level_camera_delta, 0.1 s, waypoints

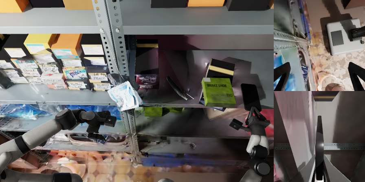R 510 796 444, 17 1 98, 1 -100 1, 10. L -174 856 378, 44 89 -10, -24 1 -97, 89. Base. Camera 816, -3 82 58, 100 4 0

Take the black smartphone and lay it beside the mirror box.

R499506503500500500490 L500500500501500499501 B500500500
